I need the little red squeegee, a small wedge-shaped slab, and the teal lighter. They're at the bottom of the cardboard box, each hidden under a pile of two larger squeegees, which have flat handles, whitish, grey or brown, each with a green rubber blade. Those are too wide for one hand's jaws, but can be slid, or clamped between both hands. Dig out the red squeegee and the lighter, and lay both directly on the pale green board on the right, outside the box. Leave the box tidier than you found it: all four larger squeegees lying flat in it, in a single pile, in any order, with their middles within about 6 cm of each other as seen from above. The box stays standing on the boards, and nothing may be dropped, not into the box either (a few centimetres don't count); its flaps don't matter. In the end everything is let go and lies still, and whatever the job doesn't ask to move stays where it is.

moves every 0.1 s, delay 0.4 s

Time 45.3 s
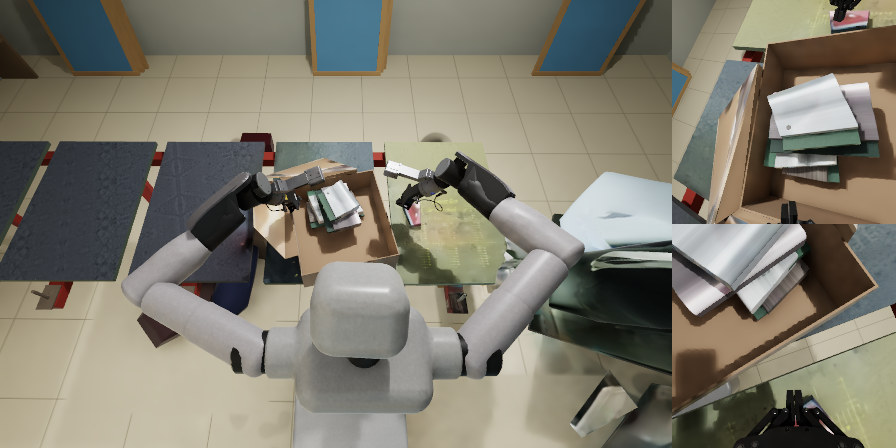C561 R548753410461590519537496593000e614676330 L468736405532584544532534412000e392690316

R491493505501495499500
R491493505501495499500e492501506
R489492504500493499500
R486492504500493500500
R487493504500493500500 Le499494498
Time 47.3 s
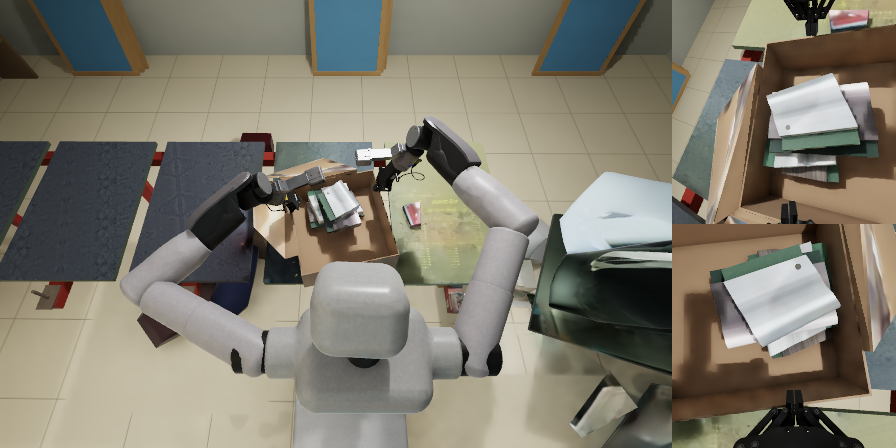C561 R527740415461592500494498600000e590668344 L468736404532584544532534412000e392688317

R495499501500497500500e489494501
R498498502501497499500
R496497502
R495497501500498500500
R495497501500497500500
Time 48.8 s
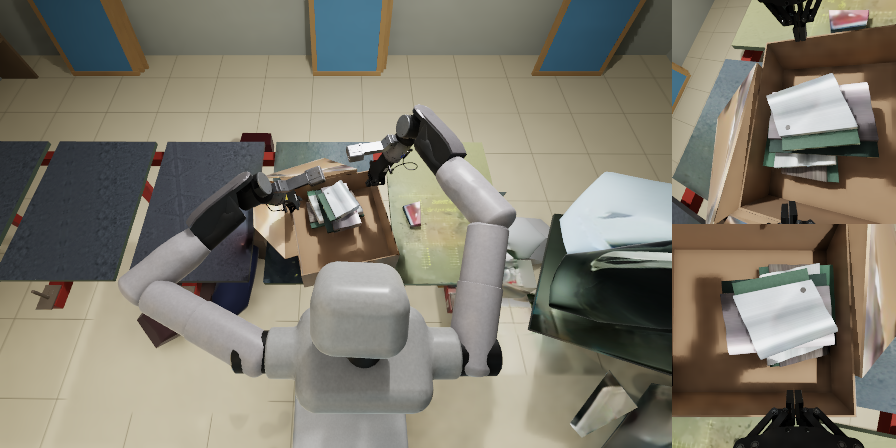C561 R522735417463593495482499598000e577665347 L468736404532584544532534412000e392686316

hold
hold
hold
hold
R501503501503500497500 L499502500500502507500
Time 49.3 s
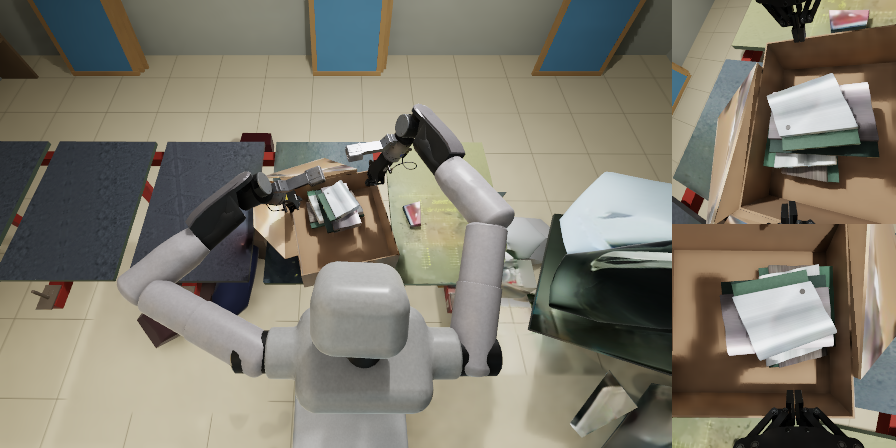C561 R521735417462593494482499598000e577665347 L468736404532584544532534412000e392685316

R501505502505500494500 L499504501499503514500
R500504501505500493500 L502505502499504517500
R500503503505499493500 L502504503499504518500
R500504502505499493500 L502505502499504517500
R500505502506500492500 L502505502499504517500
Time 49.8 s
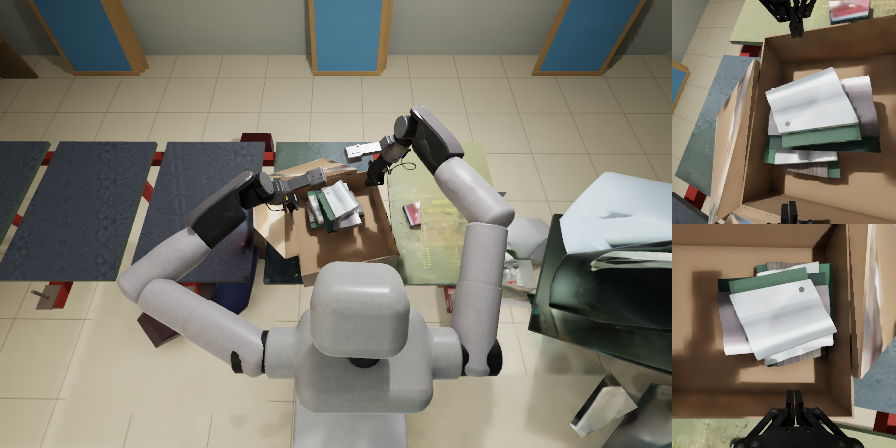C561 R521737417465594497482497598000e577665347 L467737405526586543529536411000e393684318

R500508501504500495500 L501509501499502511500
R499511500 L502512501500501505500
R501514500 L500515500
R501516499 L500517499e503500503
R501515499500500499500 L500517499499500502500e504498504
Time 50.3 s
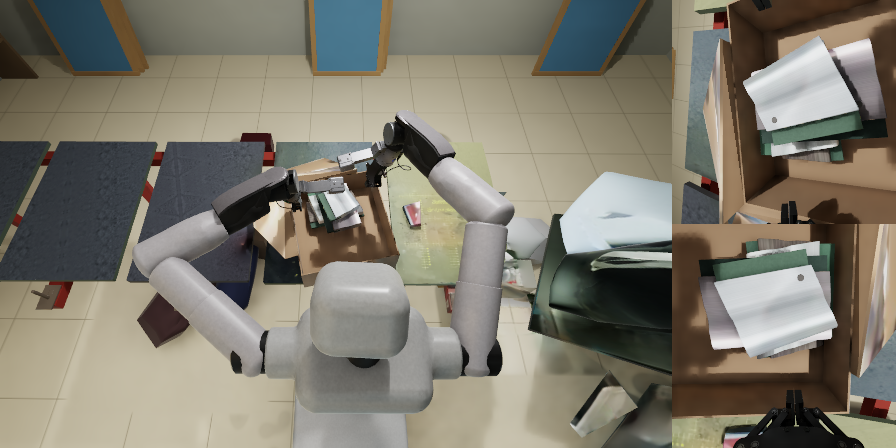C561 R521740419477597505480490598000e575662346 L468740406503591541512540409000e401676329

R501513499 L500513500
R500513499 L501513500
R500514500 L500516499
R500515499 L500517499
R500515500 L501516499
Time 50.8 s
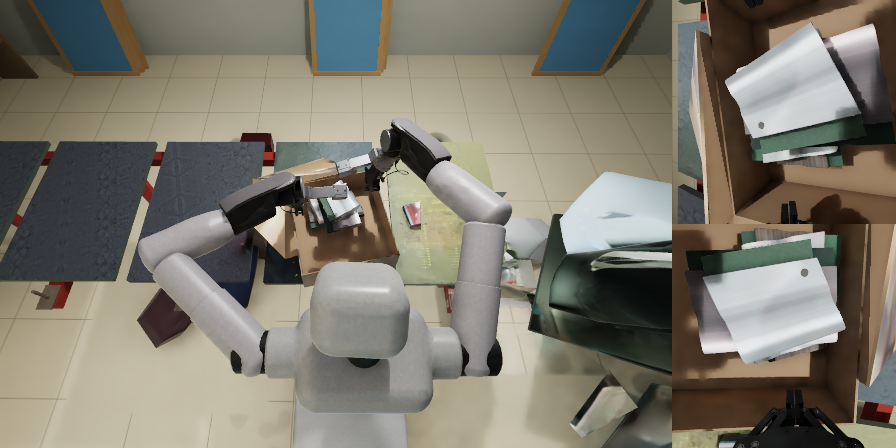C561 R521746419478597506480489597000e575663347 L468747406500591541510541409000e403676331

R500515499e503512503 L502515499
R500515499e503513503 L502515499e502502503
R498514499 L502516500e502501503
R500510500 L500511500
R501510500 L500511499
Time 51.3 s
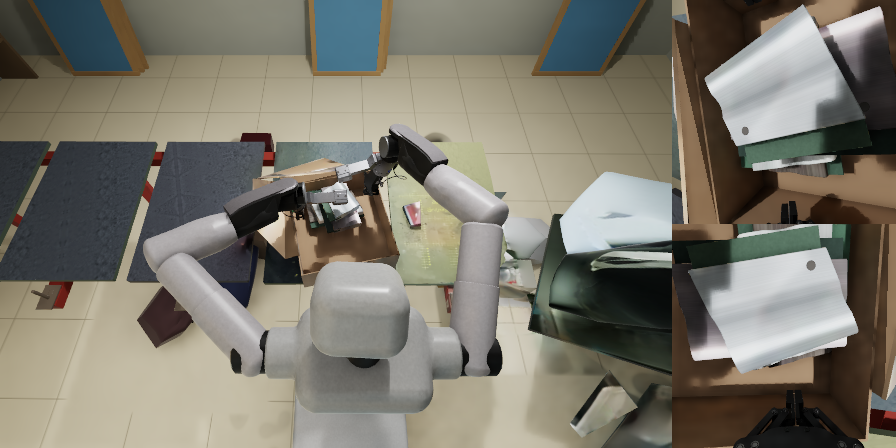C561 R521752419478597506480489597000e575666348 L467754406499591541510541409000e404680332

R500512501 L501514499
R500515500 L501517499
R500515500 L502516498
R500514500 L502516499
R500514500 L502516499e503501503
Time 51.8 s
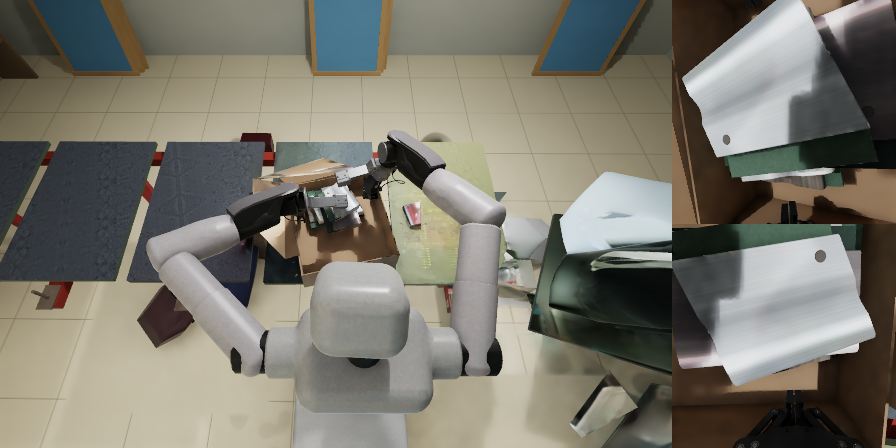C561 R521758419478597506480490597000e575671349 L468760406499591541510541409000e404681333

R500510500 L502511499e503498503
R501510500 L500509499
R501511501 L501510500
R497508499 L505510500500501496500
R492503497 L510506501500501492500
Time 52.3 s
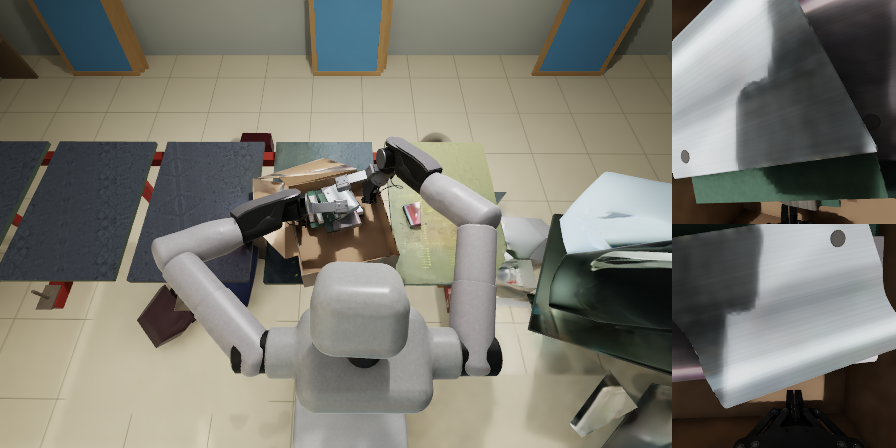C561 R520764419478597506480490597000e574674350 L468767406500591541510541409000e405684334

R489500496 L509501501501500494500
R489500495499499501500e499505501 L509500500501501497500
R489499494e500505501 L509499499e503494503
R486499493498498503500 L511498499e504492504
R484499491498498503500 L513497499500504499500
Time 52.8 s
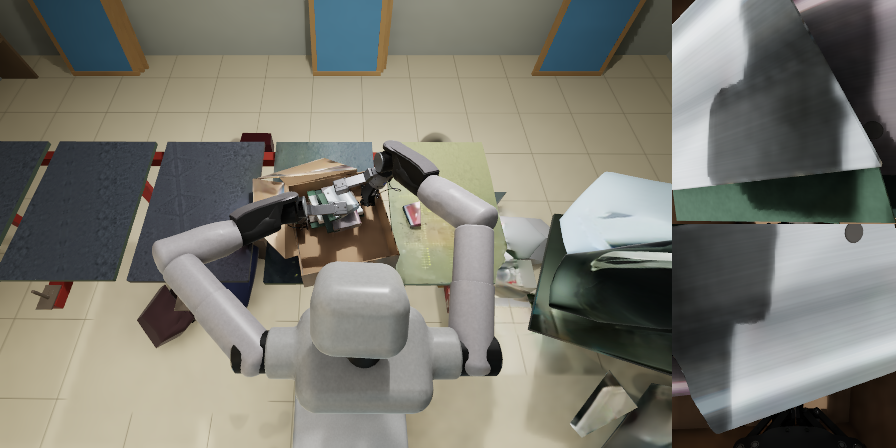C561 R519768419479597506480490597000e573676350 L470771407505591541512541409000e405686333

R482499490498497503500 L515497499500504498500
R480499489498497503500 L517496499501504498500
R478499488498497504500 L518495499501504497500
R477499487498496504500 L520495499501505497500
R476499487498496504500 L520495499501505497500
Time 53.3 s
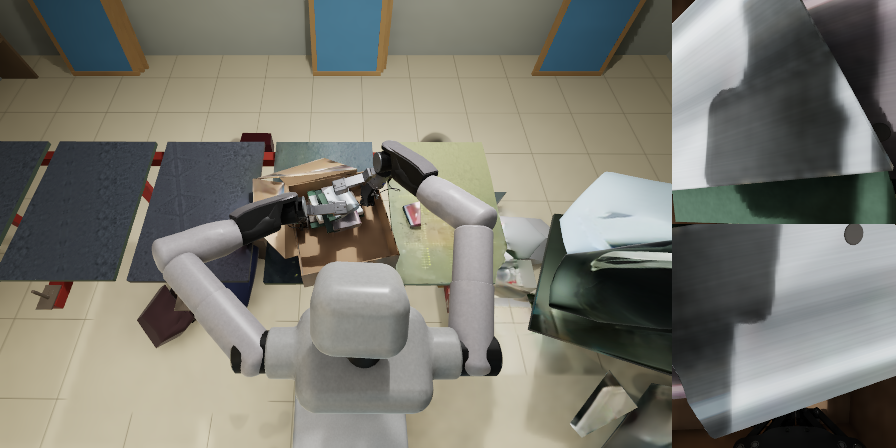C561 R519768419479598506480490598000e573677351 L470771407505591541513541409000e405685334

R478499486498496504500 L522494499501505495500
R479498486498496504500 L523493498502505494500
R481498485497496505500 L525492498502505492500
R482498486497496505500 L526491497502505492500e500497500
R482497486498497504500 L527491497502505492500e500496500
R482497487498497504500 L526490497502506493500
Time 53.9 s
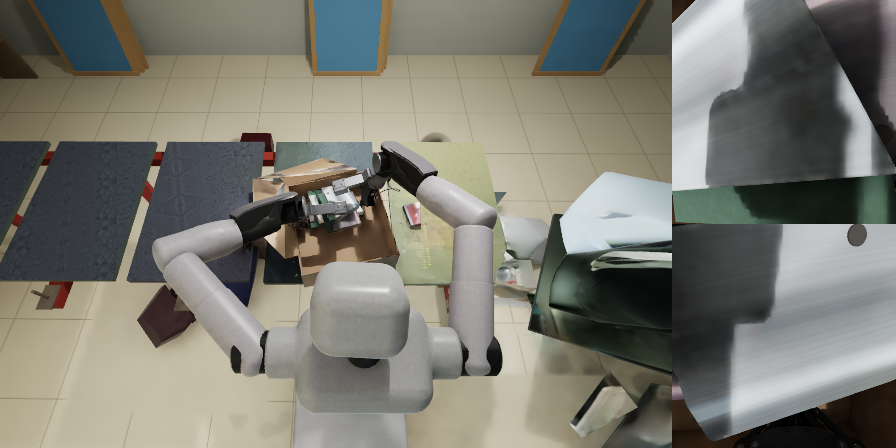C561 R519768419480598506480490597000e573677351 L470771407505591542513541410000e405685334

R483497487498497504500 L527489496502506493500
R483497488498496504500 L528489496502505493500
R484496488498496504500 L528488497502505492500
R484496488498497504500 L529487497502506492500
R483496489499497504500 L527487498502506494500
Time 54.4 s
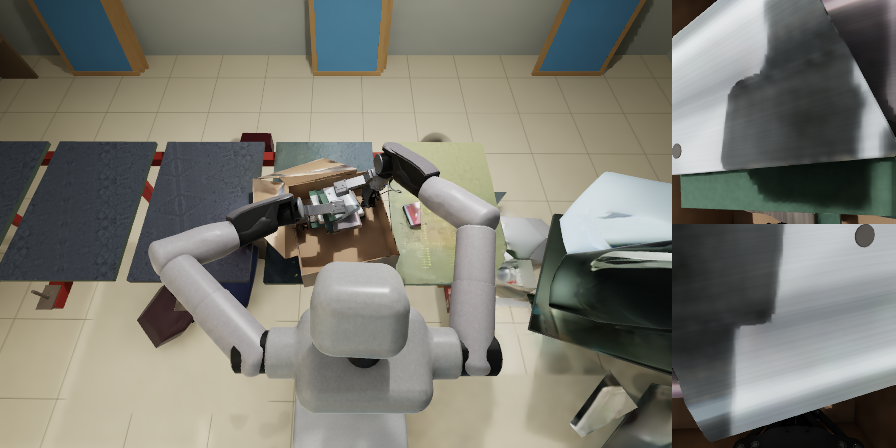C561 R520768418480598506480490598000e575677350 L471772407511590542516541410000e403685332

R481496491499497504500 L525488499502505495500
R481496491498497504500 L525488499502505495500
R481496491498497504500 L525488499502505495500
R480495492499497504500 L524488500503505496500
R480495492499497504500 L523488500503505496500
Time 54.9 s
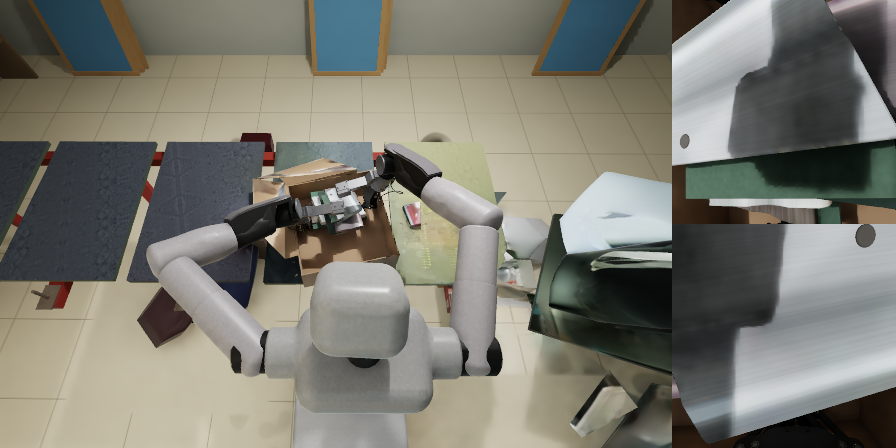C561 R521769417480598505480490597000e576676350 L473771406514590542517540410000e402686331

R480496491499497504500 L523488499502505496500
R480496491499497504500 L524488499502505496500
R481496488499497504500 L524486496502505496500
R482496484498496504500 L523485492502505496500
R483496481498496504500 L524485490502506495500
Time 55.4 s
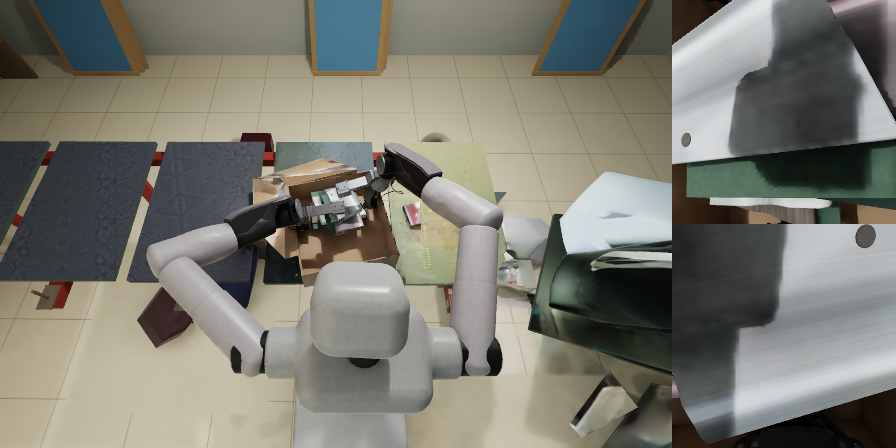C561 R522769416480598505480491598000e577676350 L473771406515589542518540410000e402686331

R484496481498497504500 L524486492503505496500
R484496481498497504500 L523487493503505496500
R484495481498497504500 L523488491503505496500
R483495481499497504500 L522489491502505496500
R483495481499497504500 L522489490502504496500
R484495481498497504500 L522489491502504496500
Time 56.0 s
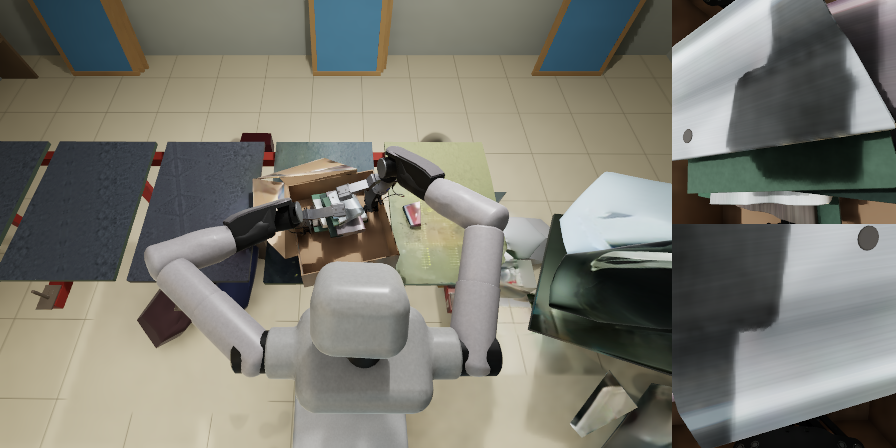C561 R522769413480598505479491597000e579675349 L474771402515589542517539410000e401686330

R484495482498497504500 L522490490502505496500
R484495483498498504500 L522490491502505496500
R484494482498498504500 L521490490502504496500
R484494482499497504500 L521490491502504496500
R484494482499497504500 L521490491502504497500e501494501
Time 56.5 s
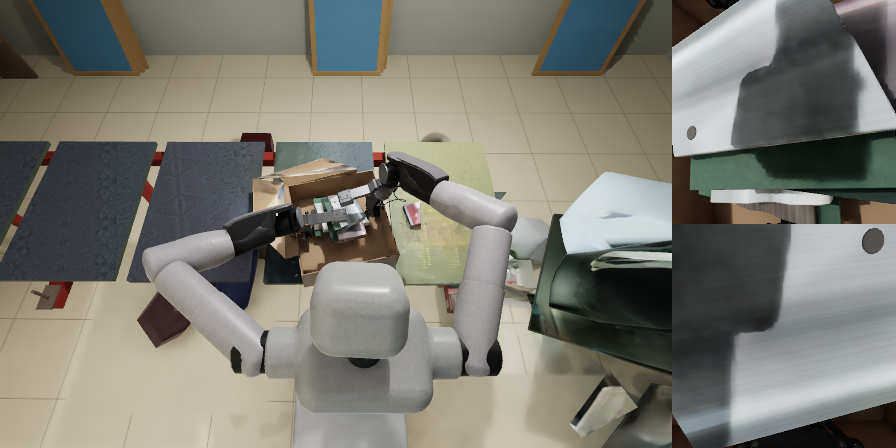C561 R523769409480598505479491597000e583673348 L475770398516589542517540410000e400687328

R484494482498497504500 L521490491502504497500e502493502
R484494482498497504500 L520489491503505497500
R484494482499498505500 L520490491503505497500
R484494482499498505500 L520491490502504496500
R484494481498497504500 L520492489501504496500
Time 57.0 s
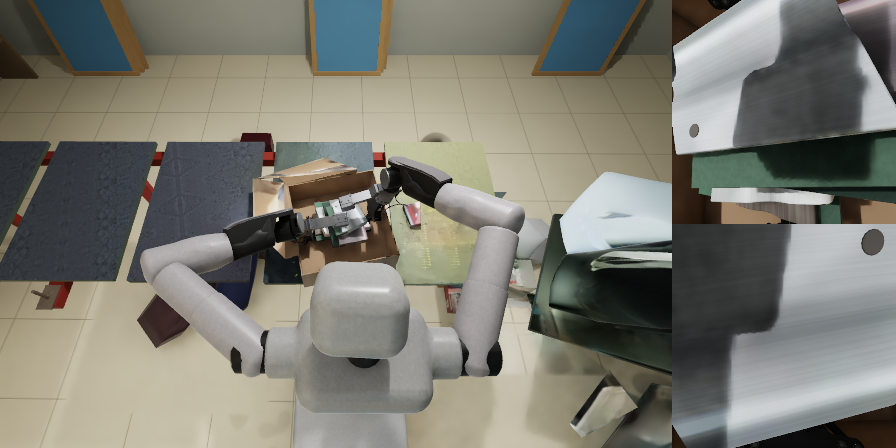C561 R524770404480598505479491597000e587672346 L476770394516589542518539410000e399687327

R484494482498497504500 L519491490502504497500
R485493482498497504500 L519490492503504497500
R485494482498498504500 L520490491502504496500e501494501
R485494483499498504500 L519490491502504496500e501492501
R485493483499498504500 L518490492503504496500
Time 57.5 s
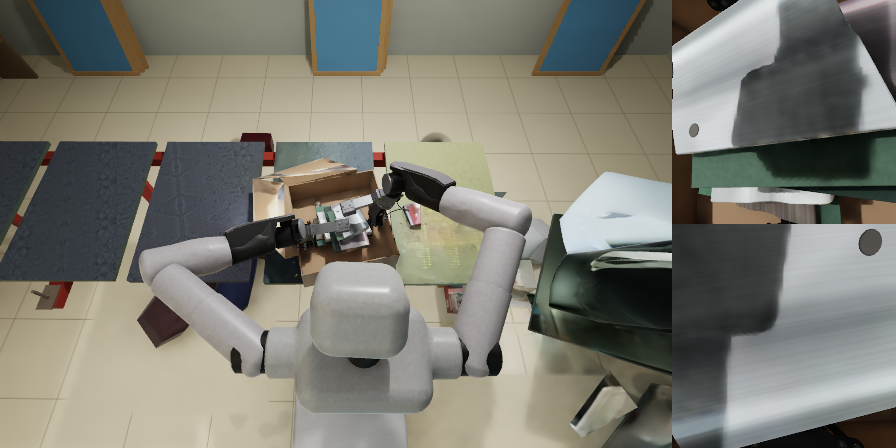C561 R525770400480598505479491597000e590670345 L477770389516589542517540410000e398686326

R486494482498497504500 L519490492502504496500
R486494482498497504500 L518491491502504496500
R485494482499497504500 L518491492503504497500
R486494482499498504500 L518491492502503497500e502495502
R486494482498498504500 L518491492502503496500e502493503
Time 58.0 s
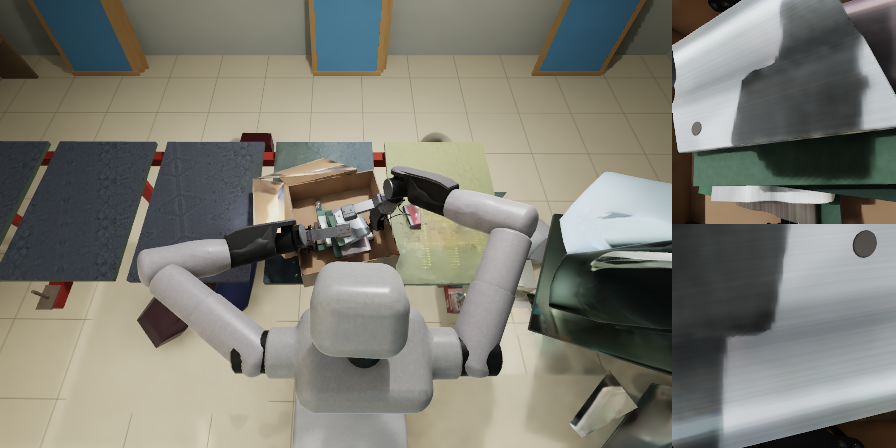C561 R526770396480598505480491597000e592669344 L478770386516589543517540410000e398685326

R486494482498498504500 L517490493503504497500
R487494482498497504500 L517490493503504497500
R487494482498497504500 L517491492502504496500
R486494487499498503500 L515493495502503496500
R485493492500498503500 L513496498502502497500
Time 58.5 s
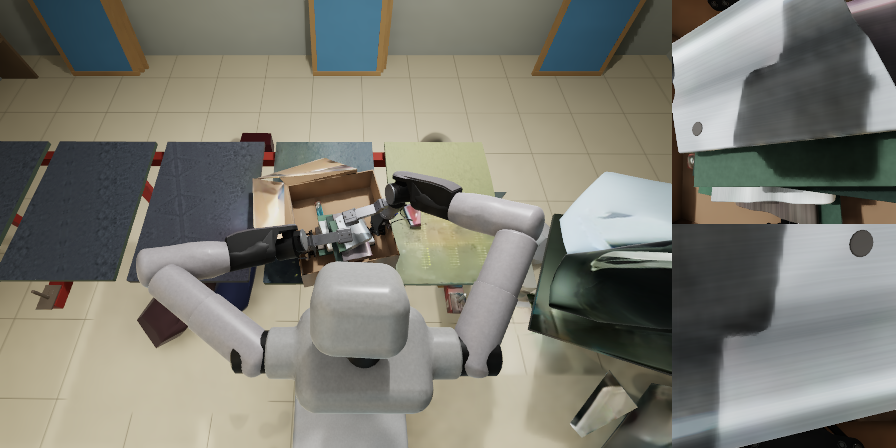C561 R527770392480598505480491597000e595669342 L478770381516589542518539410000e397684325

R487494494500498503500e502503500 L511498499502502498500e503492504
R489495496500499503500e502503500 L509498499501502498500e504490504
R491496497 L507497500501502498500
R493496498 L506498499
R495496499500499502500 L504498499500501499500
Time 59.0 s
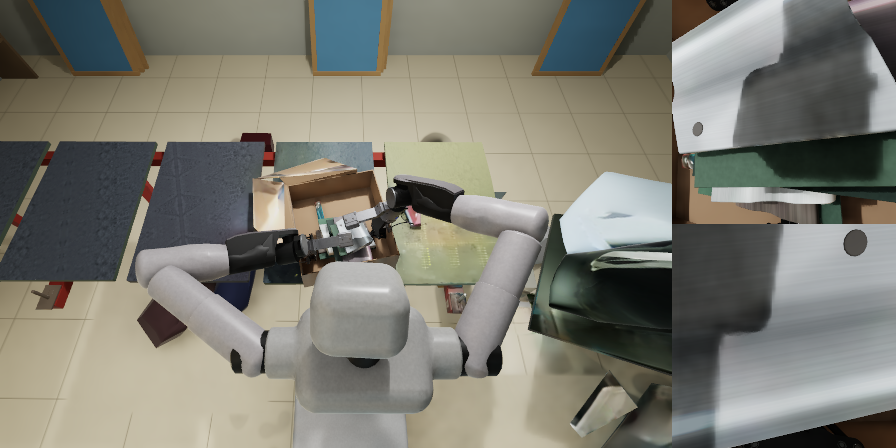C561 R527770389480598505480491597000e597668341 L479771378516589542518540410000e397685325

R496496500500500501500 L503499499
R501493502501500497500 L498496498500501503500e505488505
R505490503502500493500 L494494497499501507500e508484508
R505480505502503496514 L493476499500501506500
R503472506501506501507 L496460500
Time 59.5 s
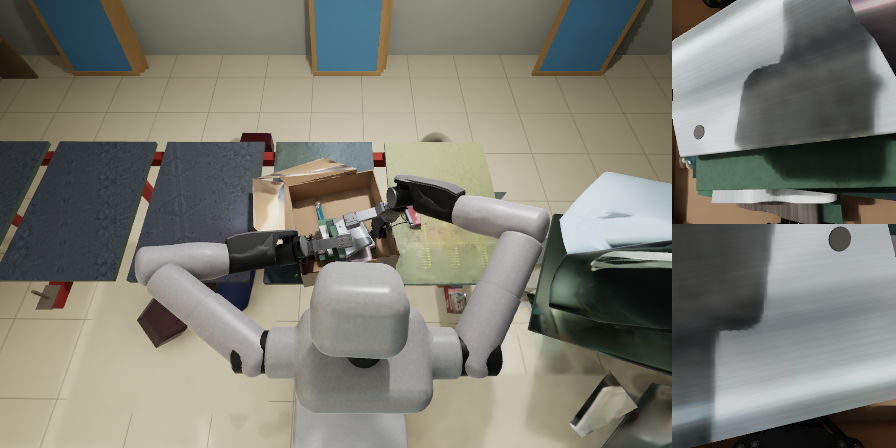C561 R527770389479598505480490597000e598669341 L479771378516589542518540410000e397682325

R499476506500507504511 L499463502502500500514
R498486505500506503505 L499476503502500500507e501479493
R499492504500505503505 L499484500500500499505e502478494
R499491504500505503500 L497483502
R499491504500505503500 L498484502
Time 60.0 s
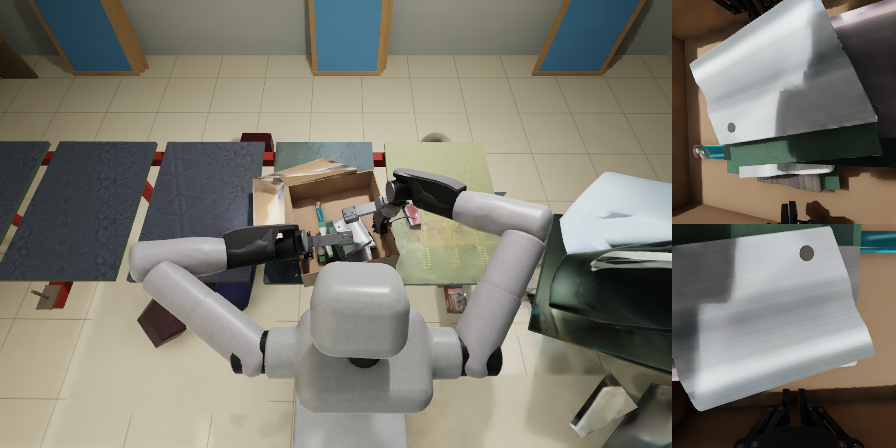C561 R528762391483598508484490598008e597665340 L476762377511590541515540409001e398674324

R498490505500505503500 L498485501
R499491505500505503500 L498485501500500499500
R497484508499510506508 L488476506501499492521e485493469
R495477510499514509508 L477467512501498486521e473504449
R494474512499516510514 L468463516501496483537
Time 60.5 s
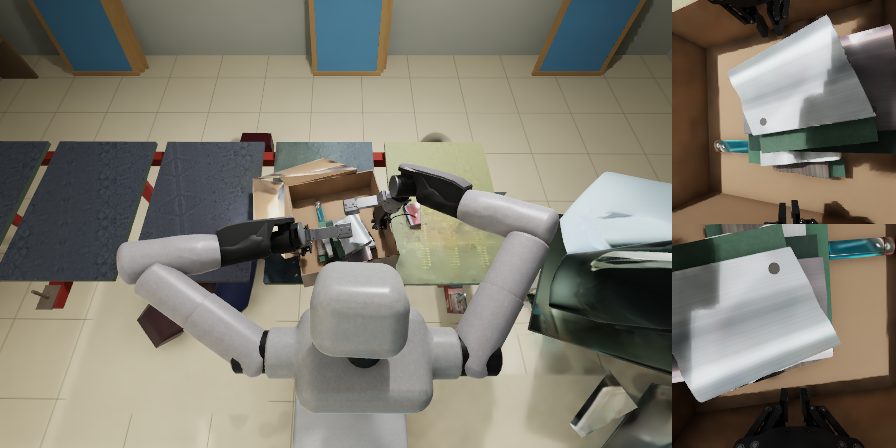C561 R527758392479597508493490599013e599664338 L476753377512590541515540409005e397668319

R494475511499516510510e514510494 L468464517501495482526
R494475511499516510515e514512495 L468464517500495482538
R493476510498515511510 L469464517500495482526
R495484506498510508514 L480478512501497489516e494523481
R499492503499505504510 L492493505501498496500e498513493
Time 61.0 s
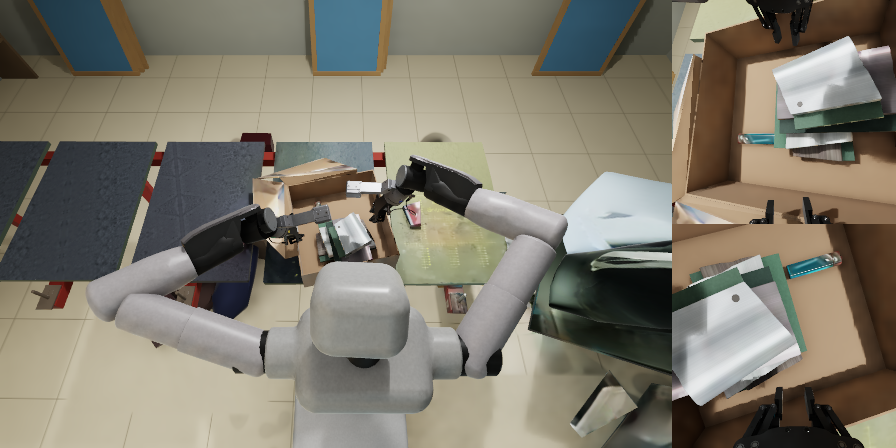C561 R525748397469594513514491599026e603666336 L467740381529587541524535409038e388670303

R500496501499503502506
R500496501499503501500
R500496501500503501500
R500496502500503502500
R499497500499503502500
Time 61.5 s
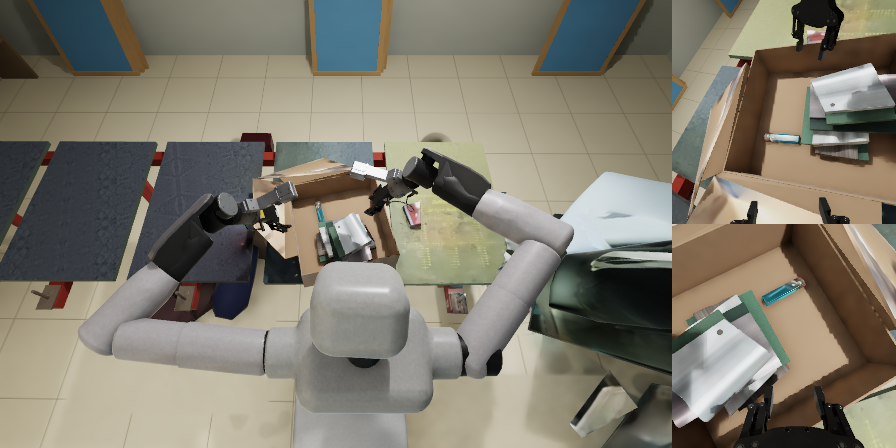C561 R522740400460590518532496595046e607669335 L458729386543579543535529411070e383681291

R499497500499503502500e500494498
R499496501499503502500e500493498
R500495502
R499495501500502501500
R499495502500503502500
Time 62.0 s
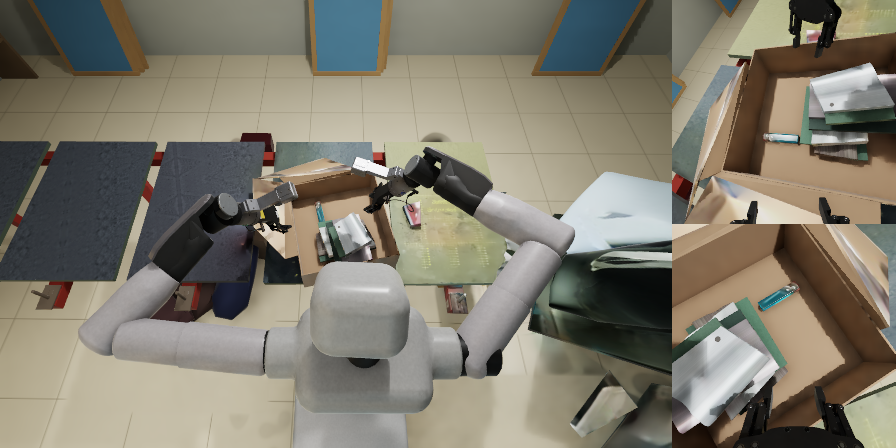C561 R522738401458589519537497593046e608670334 L458730386543580542535529411070e383681291

R500496501
hold
R500500498
R500500498
R500500498
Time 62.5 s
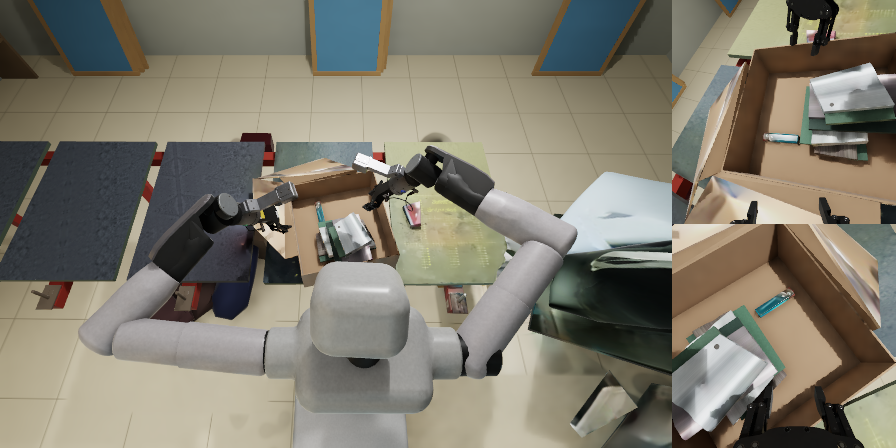C561 R521736403456587521541498591046e608668334 L458730386543580542535529411070e383681291

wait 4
R487504502500508500500
R473508505501516501500
R463513501500516502500
R464514500500516502500
R464514502500516501500e472501517
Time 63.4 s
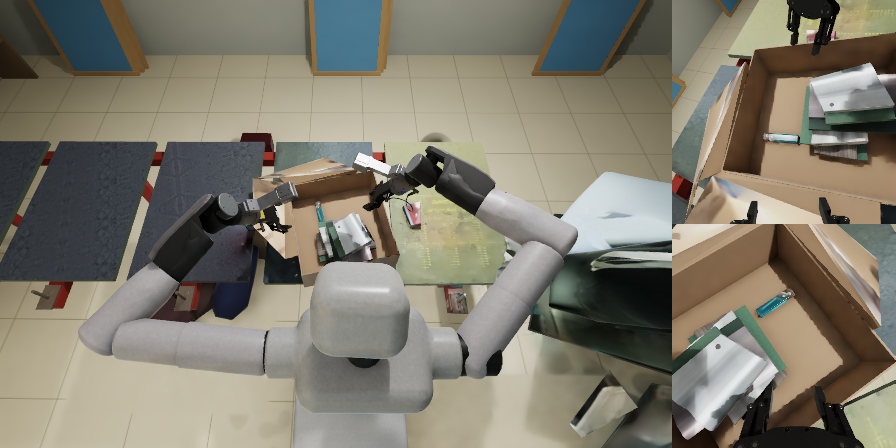C561 R521736403457587523544499590046e607669334 L458730386543580542535529411070e383681291

R463513502501516501500e467497517
R467514505502517500500
R466516505501517501500
R478514502500510501500
R480516501500508501500
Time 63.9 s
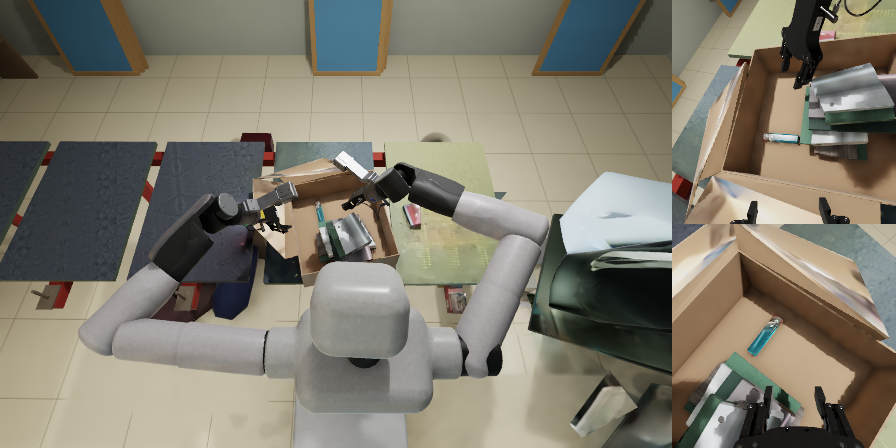C561 R507740405462586535568500573046e600674341 L458730386543580542535529411070e383681291

R480519505500512501500
R477521501500511500500e473528510
R486513500500505500500e486527506
R487511499499504502500
R490510503500506501500
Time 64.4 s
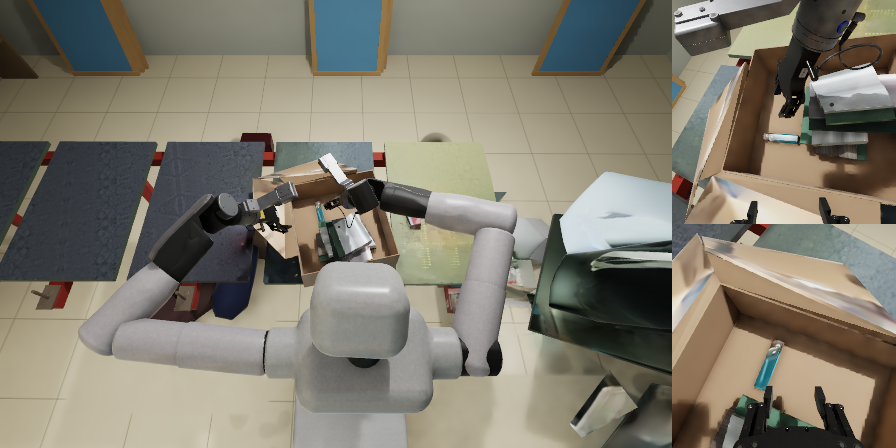C561 R493747409473584546586500551046e585677348 L458730386543580542535529411070e383681291

R488510502500506501500
R490509501500505500500e487519502
R492508501500504500500e490521501
R491508499
R493506501500503501500
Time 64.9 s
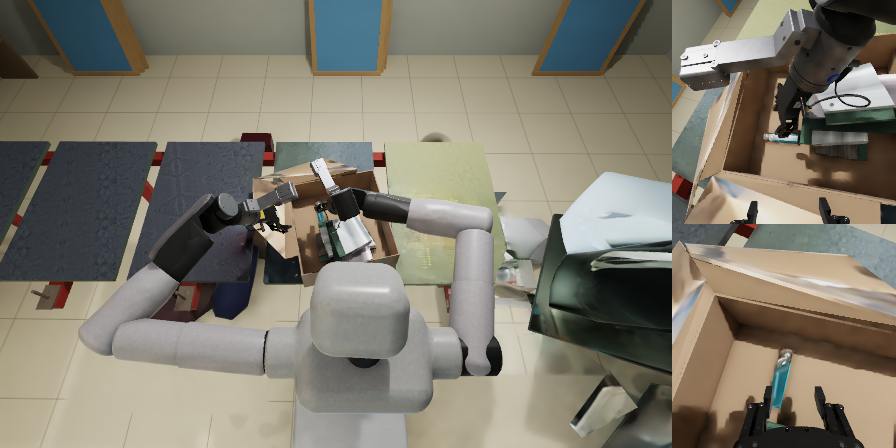C561 R486753410478584549591500541046e576685351 L458730386543580542535529411070e383681291

R494504502501504501500
R494505502501503500500
R496504501e494511500
R498502502e497509499
R498502500
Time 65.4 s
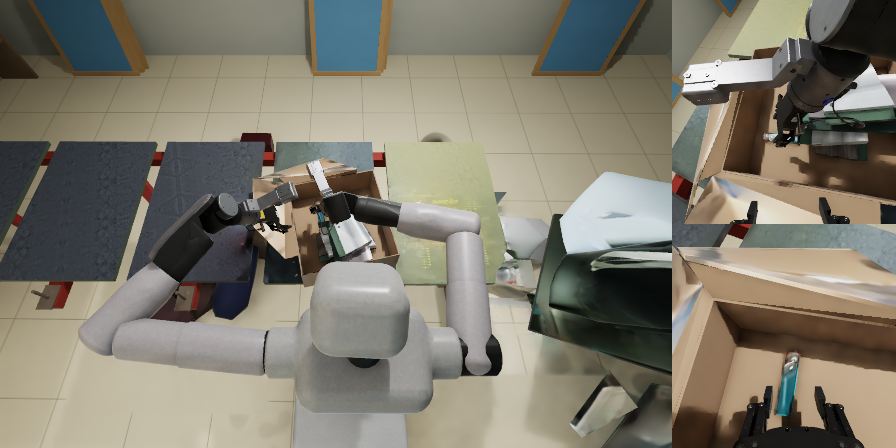C561 R483756410481584551594501535046e572691351 L458730386543580542535529411070e383681291

hold
hold
hold
R499512503
R498523505
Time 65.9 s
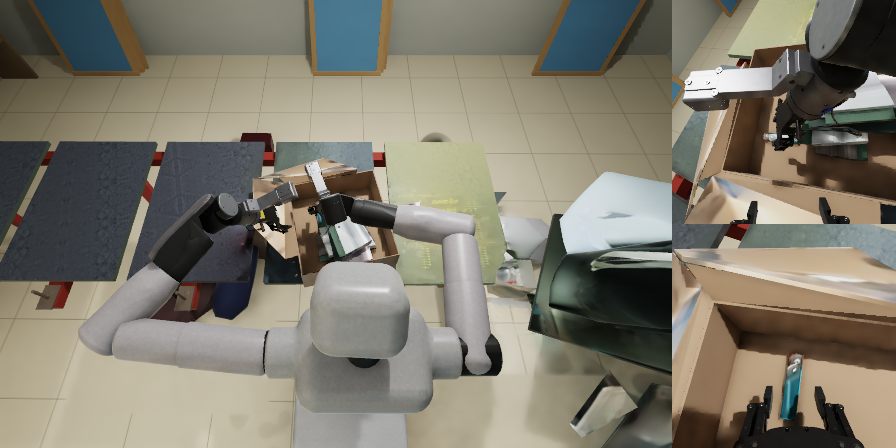C561 R482758410482584551594500533046e570694351 L458730386543580542535529411070e383681291

R499528503
R498525502499501500500
R499518501
R500513500
R500506500500501500460
R500503500500500500460
R500501500500500500466
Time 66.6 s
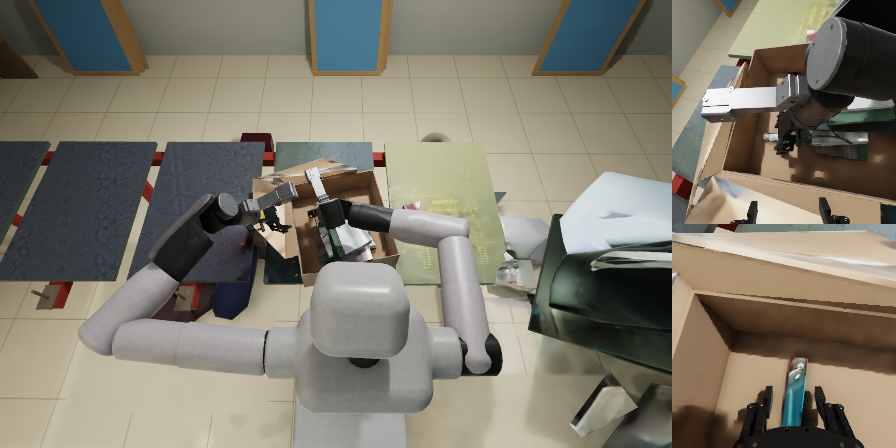C561 R481767412482584551594501533046e568698351 L458730386543580542535529411070e383681291

R501500501500500500479
R501500501500500500479
R501500501500500500479e500505499
R502489500e503500500
R503478499
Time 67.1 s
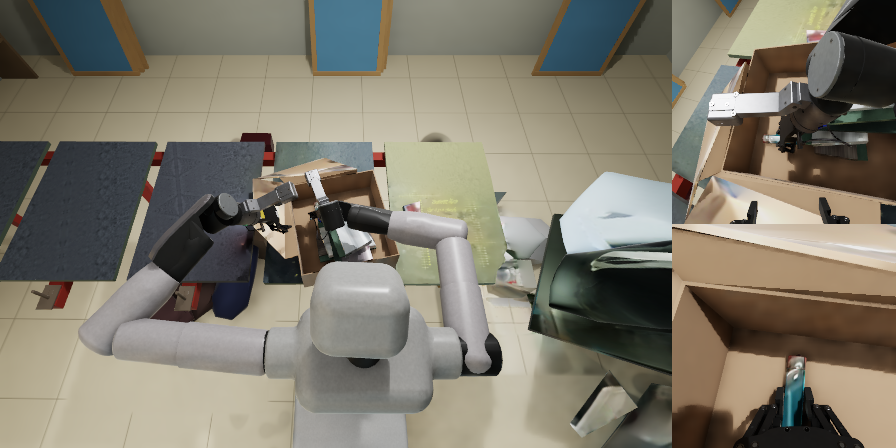C561 R480769412481584551595501533022e567700351 L458730386543580542535529411070e383681291

R508463496
R513455495
R517451495
R518450494
R519449494
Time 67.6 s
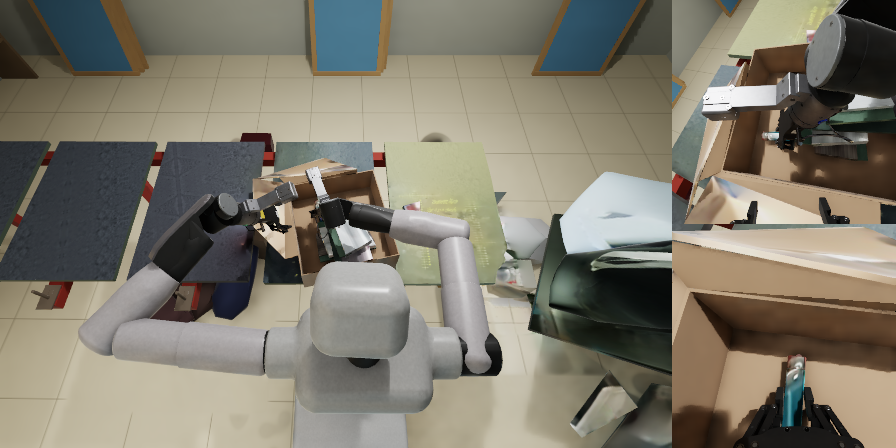C561 R482764411482584551595501532022e569698351 L458730386543580542535529411070e383681291

R519449494
R511468497
R503486500
R499498499
hold
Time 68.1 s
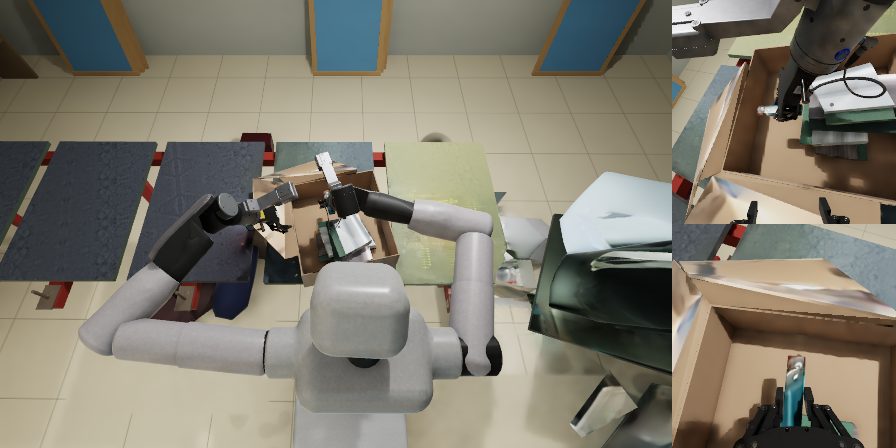C561 R491742407482585550595501532022e579689350 L458730386543580542535529411070e383681291

hold
R513499494
R527500489
R536500488
R523501492e522490492
R522501492e522488490
R530499490
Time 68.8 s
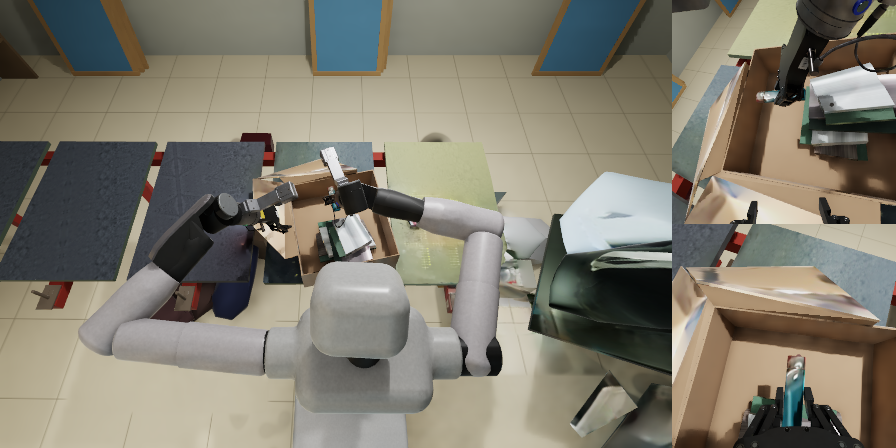C561 R496737405481584551594501533022e584686349 L458730386543580542535529411070e383681291

R537499489
R522500493
R522500492e520491487
R528500489e526490482
R537500489
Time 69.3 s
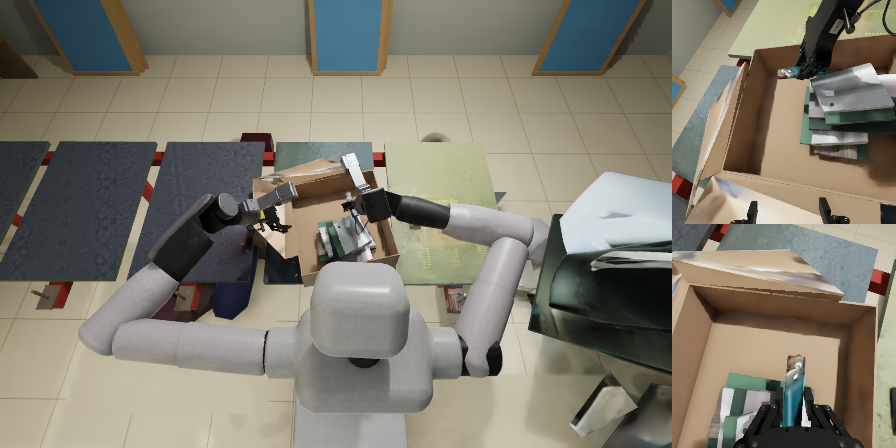C561 R510737400481584551594501533022e599683343 L458730386543580542535529411070e383681291

R523500493
R523500493
R529499490
R536499489e528496470
R522499494e517494481
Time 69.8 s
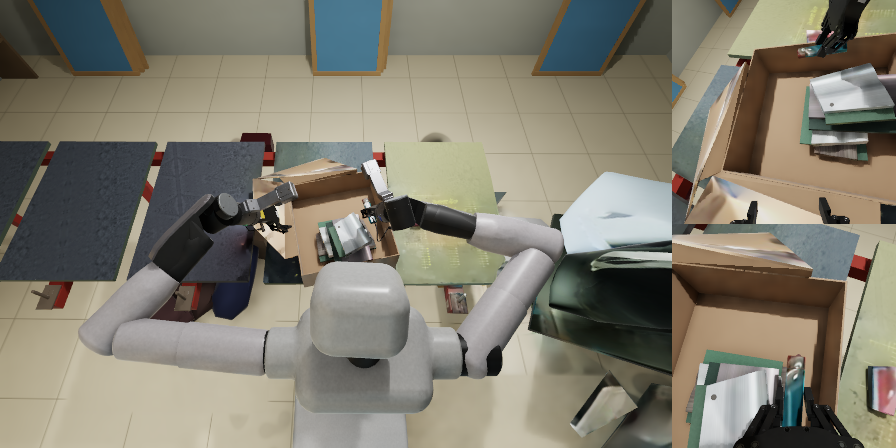C561 R523737394481584551595501533022e611681334 L458730386543580542535529411070e383681291

R523502494
R528506490
R533509489
R529518490
R526525491
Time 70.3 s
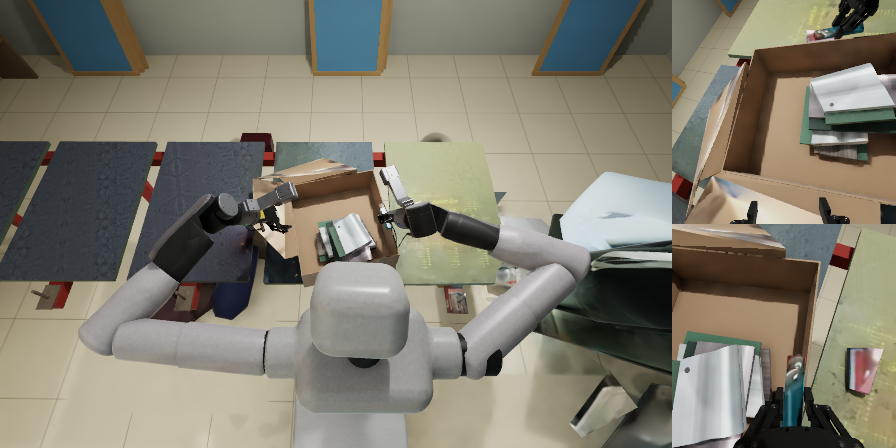C561 R535738390481584551594501533022e621681323 L458730386543580542535529411070e383681291

R524530489
R523531489
R523532490
R523533490
R514521493
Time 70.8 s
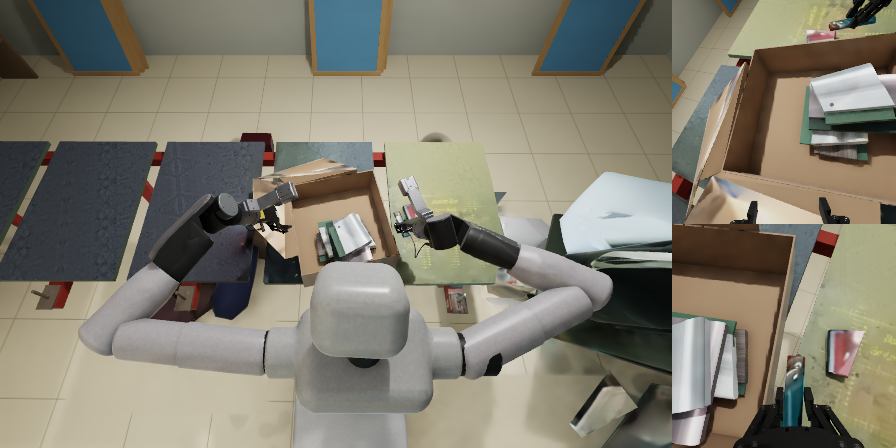C561 R548744385481583552594501533021e630685310 L458730386543580542535529411070e383681291

R514522492
R517526493
R521532490
R517530492
R513529495
